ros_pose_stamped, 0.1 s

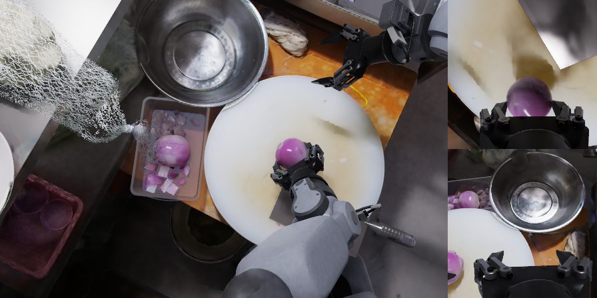R 587 -70 205, 29 51 -81, 87 -50 0, 88. L 426 24 117, 51 -11 -85, -28 92 -28, 73. Camera 337 207 1012, 15 -4 -99, -27 -96 0
right_pose: {position: {x: 0.5868, y: -0.0698, z: 0.2047}, orientation: {x: -0.823, y: -0.477, z: -0.267, w: 0.154}}
right_gripper: {position: 0.0882}
left_pose: {position: {x: 0.4259, y: 0.0244, z: 0.1169}, orientation: {x: -0.175, y: 0.946, z: -0.103, w: 0.251}}
left_gripper: {position: 0.0731}

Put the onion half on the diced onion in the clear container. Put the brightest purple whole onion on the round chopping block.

right_pose: {position: {x: 0.5883, y: -0.0744, z: 0.2070}, orientation: {x: -0.824, y: -0.475, z: -0.268, w: 0.152}}
right_gripper: {position: 0.0895}
left_pose: {position: {x: 0.4264, y: 0.0237, z: 0.1130}, orientation: {x: -0.174, y: 0.947, z: -0.102, w: 0.251}}
left_gripper: {position: 0.0384}
